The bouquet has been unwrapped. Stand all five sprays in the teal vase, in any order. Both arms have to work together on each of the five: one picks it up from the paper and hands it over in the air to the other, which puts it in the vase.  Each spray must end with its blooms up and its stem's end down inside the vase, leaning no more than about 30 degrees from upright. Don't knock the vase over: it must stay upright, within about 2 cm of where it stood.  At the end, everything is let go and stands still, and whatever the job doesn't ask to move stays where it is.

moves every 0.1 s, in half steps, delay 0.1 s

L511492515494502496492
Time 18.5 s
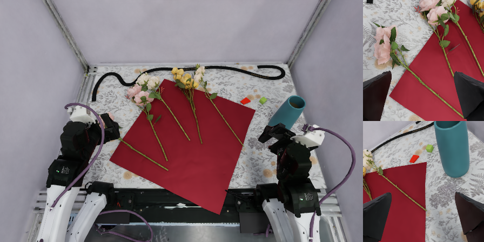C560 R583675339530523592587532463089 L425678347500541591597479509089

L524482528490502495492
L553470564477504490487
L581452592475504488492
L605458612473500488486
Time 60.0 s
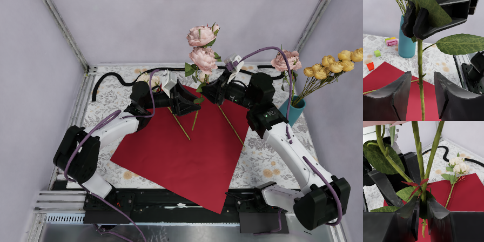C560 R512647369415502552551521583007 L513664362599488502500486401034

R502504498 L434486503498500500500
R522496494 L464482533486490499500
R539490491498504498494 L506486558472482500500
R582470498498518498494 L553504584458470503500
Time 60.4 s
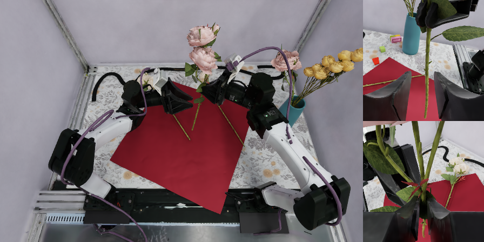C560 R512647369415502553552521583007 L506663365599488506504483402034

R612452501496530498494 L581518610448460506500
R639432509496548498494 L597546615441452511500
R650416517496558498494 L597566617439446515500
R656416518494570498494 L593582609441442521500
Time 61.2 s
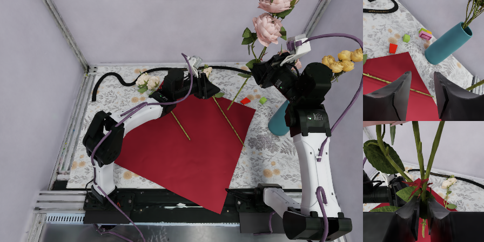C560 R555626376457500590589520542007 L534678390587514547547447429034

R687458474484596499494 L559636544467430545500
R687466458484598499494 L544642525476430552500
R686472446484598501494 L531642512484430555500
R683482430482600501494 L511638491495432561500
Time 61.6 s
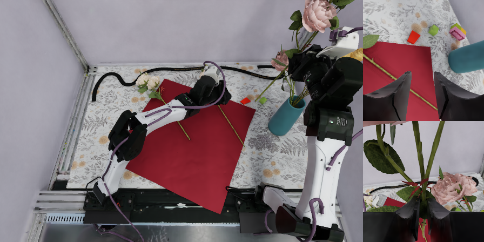C560 R583616372503502600598520497007 L546698394565539565575452455034

R682486420482600501494 L498632480503434562500
R672496421484594501494 L484614473511440559500
R665508425486586501494 L476598472516448555500
R629522452488562501494 L467572482517458541500
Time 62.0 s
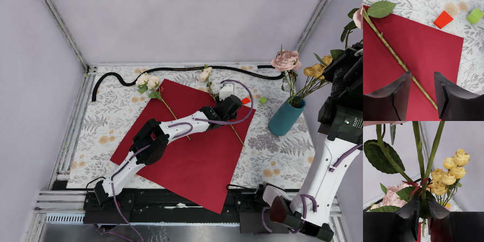C560 R610612363549506587585519451007 L551718388533553578594476476034

R594526475490540501494 L466550497514468529500
R547516490494520498494 L471520508511478515500
R522506496498508498494 L483500515510484505500
R510500497 L491492515508490501500
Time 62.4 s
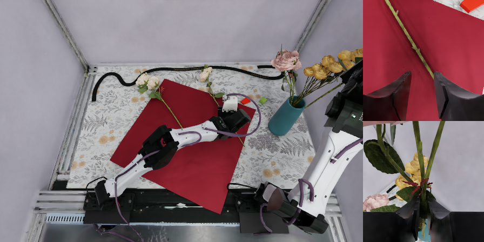C560 R624615359566511575572518433007 L548727384515553583599493487034

R508496497 L495492514506492500500
R506496498 L497494512504494500500
R506498498 L497494512504494500500
R504498498 L497496510504494500500
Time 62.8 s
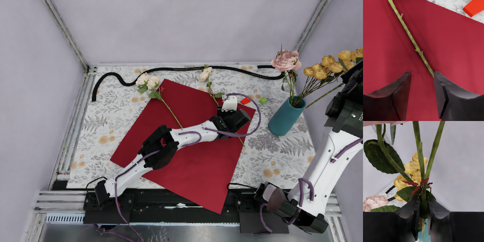C560 R624615359566511574572518433007 L547726385513552584599493488034

R504500498 L496504506
L496510502
L498508500
hold
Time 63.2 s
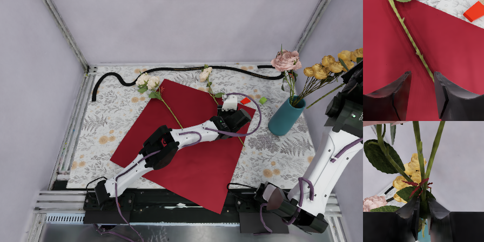C560 R625615359567511574572517433007 L547726386512550586599493491034

L502496500
L502494502
L502496500
hold
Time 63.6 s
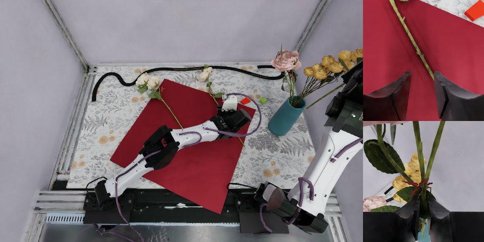C560 R625615359567510574572517433007 L547726386511551586599494491034

hold
R497502512502512500494 L506502504500502498500
R494508529502522498494 L512508505500504500500
R491516541502532498494 L523518508500508500500
R496522548504538498494 L531532508498512500500
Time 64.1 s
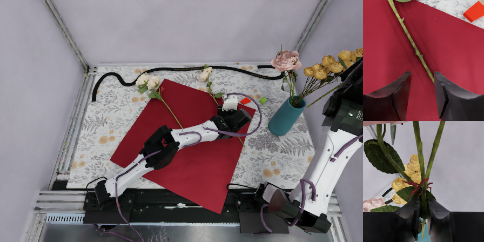C560 R624615360570509571569516430007 L548726386512550586599493491034

R507530540504544500494 L527546506498512502500
R512532529506544500494 L524550502498512502500
R509536517506534500494 L520540502498510500500
R505540510508524499494 L520528500500510498500
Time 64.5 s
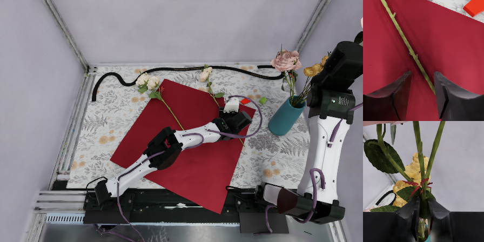C560 R622621367580508559558514420007 L550733387512551585599494489034

R501544508506514502494 L518518501500508496500
R495544508508506501494 L518514501500508496500
R488536507510502501494 L514520499498508498506
R486536507510500501494 L512528497498508500506
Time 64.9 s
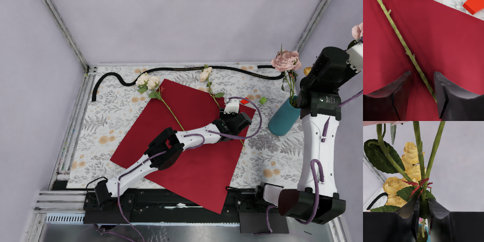C560 R624630369585509553551512415007 L551734387513550586599493489034

R485540511510500501494 L510530497498508500506
R485548515508500501494 L510530497498508500500
R484572521506500502494 L508536495496508502500
R480592526506498502494 L506542494496508502500
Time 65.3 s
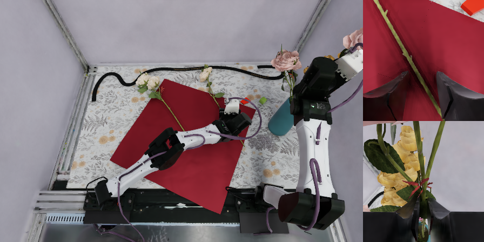C560 R623639370585508552551513415007 L552735388514549586599492488041

R480610524508498501494 L503546492494508504500
R480614524510498501494 L501550492494508504500
R483610519512500501494 L499552490494508506500
R485604519514500501494 L499554490494508506500
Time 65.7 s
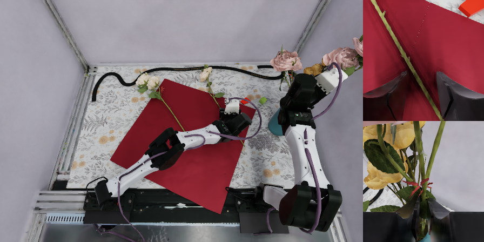C560 R621660372585510552551511415007 L553735388515548587599490488041

R487586519514500501494 L497554490492506507500
R488576523514500501494 L495554490493506509500
R486554525512498501494 L495552488493506509468
R486540523512498501494 L495552488493506509468
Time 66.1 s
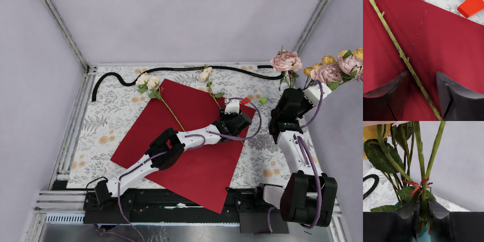C560 R620675373585509552551512415007 L553735388516547587599490488041

R487520517510498501494 L497550488490508507469
R489510513508498501494 L495546486491508509486
R489510509502498502514 L491544485489508513490
R489510509500498502510 L487542485489508515494
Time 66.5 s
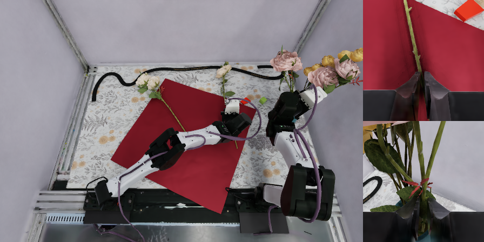C560 R620678375585505552551516415007 L555735389517545588598487488006

R489514509498498502519 L485542483489506515500
R488516507496498502509 L483542485489506517500
R490518507494498502508 L483542485491506517500
R494514504 L483542485489506517498
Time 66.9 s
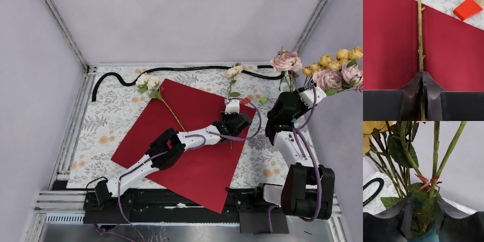C560 R619678375585505552551517415026 L555735389517545587598486488003

R496510502 L485540485489506515498
R498508500 L483540485491506515498
R498506500 L485538487491506515498
R500506500 L485536487491506515498
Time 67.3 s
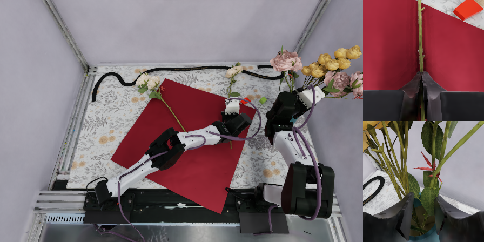C560 R618679376585506552551517416026 L555735389517545587598486488003

L485536487491506515498
L485536487491506515498
L485536487491506515498
L485536487491506515498
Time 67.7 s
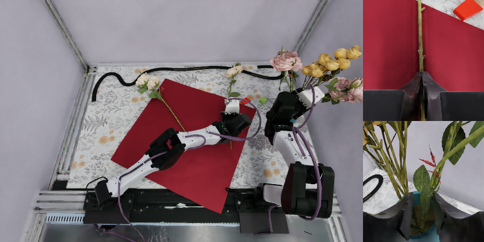C560 R618680375585507552551516415026 L555735389517545587598486488003

L485536487491506515498
R485496491 L485522487491506515498
R469494482 L483506487491506515498
R445490466 L477480486489506517498
R432486451 L473454484487506519498
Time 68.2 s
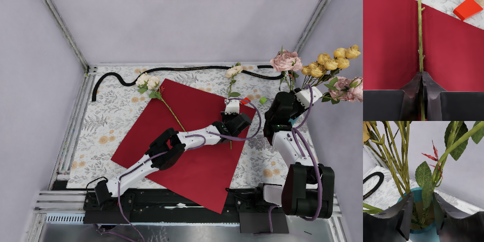C560 R615680376584507554553515416026 L555735389517545587598487487003

R414484426504506500500 L461416493483510511498
R399488409502510500500 L456376505480514500499
R392524422486506503500 L456332523486520473499
R397556440470506502500 L461294539494524446498
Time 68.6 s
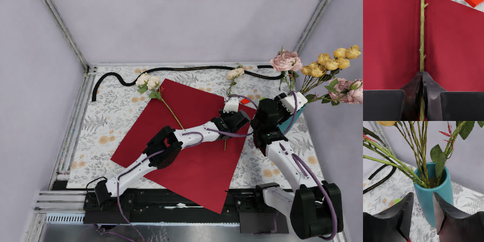C560 R597677369580506560558518421026 L549733387517556581598494483003

R423588464447498510500 L463268541508528425498
R436598479433486517500 L477244544523532408498
R446600478430474531500 L486228529540536399498
R438590475433464547500 L491214517552540396498
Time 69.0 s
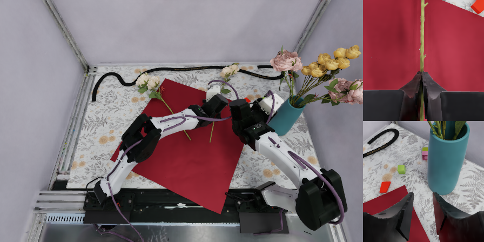C560 R581688367574525563564503423026 L535721389535561571594475475003

R421558488451454562500 L486212495563542399498
R404540501461446569500 L475212484571542404498
R391510514477438572500 L461220465578538412498
R380478525493430573500 L452228451580538418498
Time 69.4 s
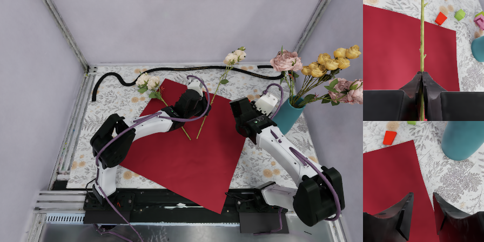C560 R570700366548559565578505438026 L526704386562539568576451458003

R374432534513426571505 L445240434584536423498
R371398542531424570505 L438250420587534427498
R375364542547422567506 L431264407589532433498
R379340539559422564500 L428274395590530439498
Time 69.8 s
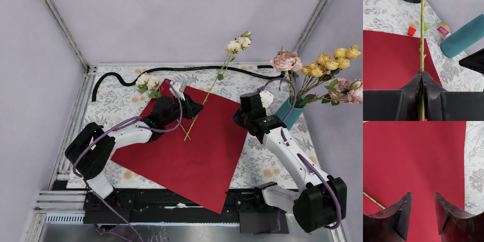C560 R555697368504570571587533463031 L516689376579509561556447436003

R392318526569424557505 L438284396588526443498
R399302514576424552500 L446298400584522447498
R409290489582424546505 L470316426573516454498
R418284470585424542500 L488338449561510461498
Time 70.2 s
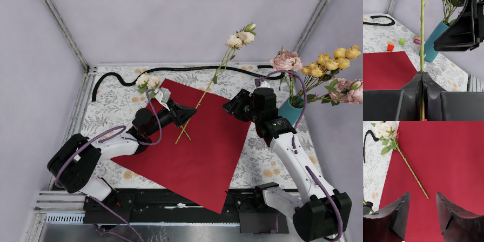C560 R541679371462548580579561501036 L509676363586483549538457418003

R430292449585426536500 L492358469548504468498
R439302434584430530500 L490376477538502471498
R449338440572442523505 L489384481532500473498
R456368447558454518505 L489386483532500471498
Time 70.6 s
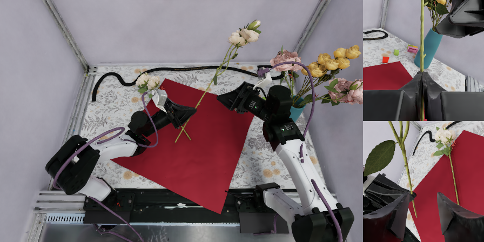C560 R532659367435517574562568539038 L509671361587475544534465413003

R471408464541472511500 L489388483530498472498
R484434477529484506500 L489388483530498472498
R495448488522492504500 L489394485528498474498
R497456492518496503500 L489406487524500478498
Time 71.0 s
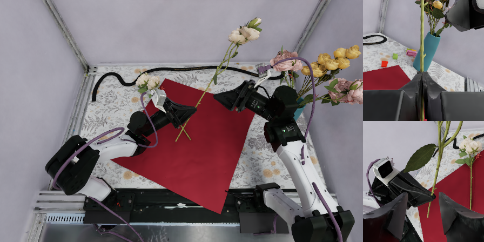C560 R527648362422500563549563560043 L509667360586471542532467411003

R500456494518498503500 L489432491517498483498
R500458496516498503500 L494468496509498491498
R500462496516498503500
R502472496512500503500 L502512506
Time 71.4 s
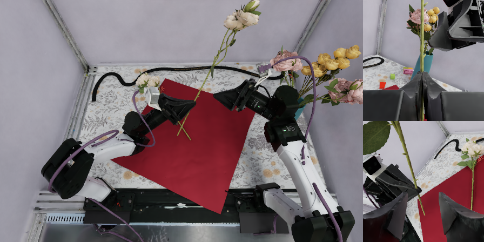C560 R527646361422498562548561562043 L508655358583458538529474408003

R502486498506500502500 L502516506494498502498
R502496498 L502516506494498502498
L502516506494500502498
L502516506496500504498
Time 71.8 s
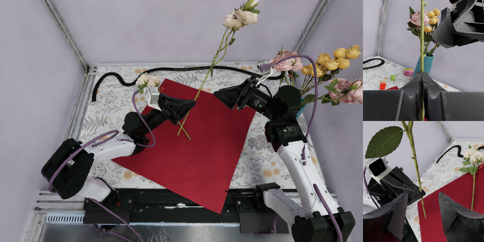C560 R526642361421494561547558566043 L508655358582457538529475408003

L502516504
L502514504
L502512504
L502510502
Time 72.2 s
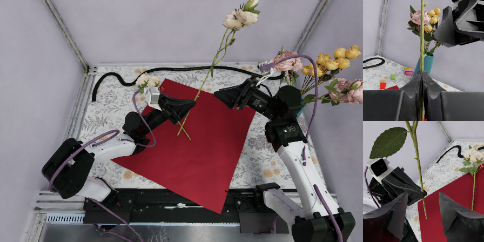C560 R526642361421494561547558567043 L508656359582458538530474408003

L500508502
R500504502 L500506500
hold
hold
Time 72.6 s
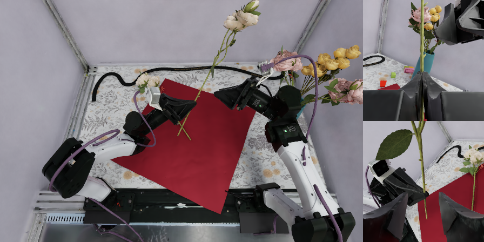C560 R526642361421494561547558567043 L508657359583459539530473408003

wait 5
R483502511500500498500
R468500523500500496500
R447496540502500494500
R436494551503500492500
R440498553504504494490
R449498548506506496490
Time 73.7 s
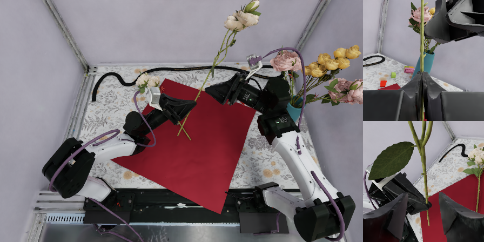C560 R518641365419496558545559567042 L508657359583459539530474408003

R472494532508508497475
R488488521510506497482
R499482512510506499487
R498482506510504499500
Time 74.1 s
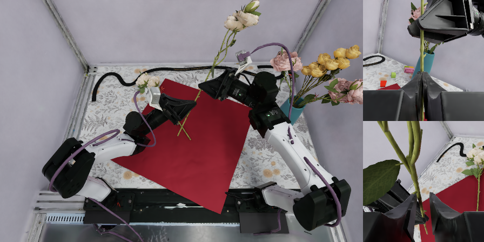C560 R513643370420499559547559566016 L508657359583459539530474408003

R498486506510502499500
R498490504508502499500
R498490504508502499484
R498490502506500500484
